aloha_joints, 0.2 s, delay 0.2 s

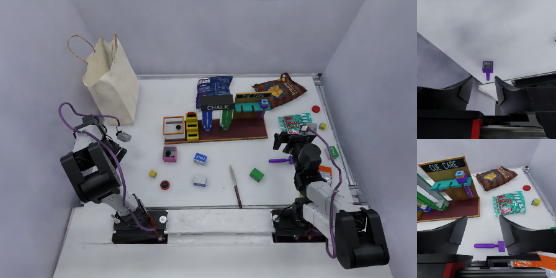R joints 5 53 6 38 3 7, 308 -282 136, 99 3 -16, 2 -99 -12, 80. L joints 28 90 57 -55 -3 55, 200 457 68, 0 6 -100, -45 -89 -5, 53. Camera -171 40 954, 49 0 -87, -1 -100 0
[0.495, 1.577, 0.994, -0.951, -0.049, 0.961, 0.67, 0.081, 0.917, 0.108, 0.664, 0.049, 0.129, 1.00]

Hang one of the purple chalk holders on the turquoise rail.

[0.510, 1.603, 0.989, -0.975, -0.026, 0.975, 0.66, 0.081, 0.917, 0.108, 0.664, 0.049, 0.129, 1.00]
